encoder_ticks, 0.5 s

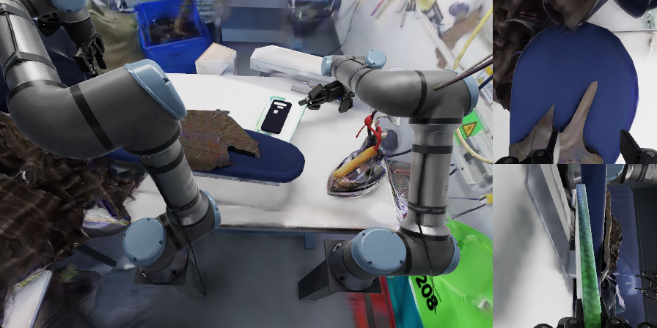R joints -87 -141 -69 -134 157 -255, 588 -163 127, -42 90 -10, -3 10 99, 16. L joints -54 -100 -78 -99 95 -55, 498 524 340, -14 0 -99, 99 0 -14, 59. Camera -187 40 953, 51 1 -86, 3 -100 1
1056,445,1259,522,3834,-855,16,1429,914,1165,918,3126,1419,59

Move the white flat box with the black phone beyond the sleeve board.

1055,408,1223,681,3818,-766,0,1429,914,1165,918,3126,1419,60
